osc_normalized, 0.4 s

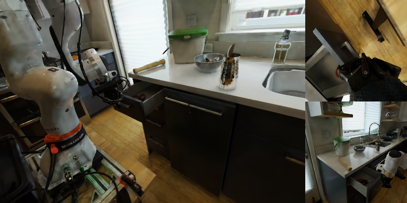R 316 137 -86, 14 -18 -97, -77 59 -22, 0. Camera -81 -571 368, 60 62 -50, 66 -74 -13

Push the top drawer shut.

[0.278, -0.001, -0.001, -0.127, -0.124, -0.004, 1.00]
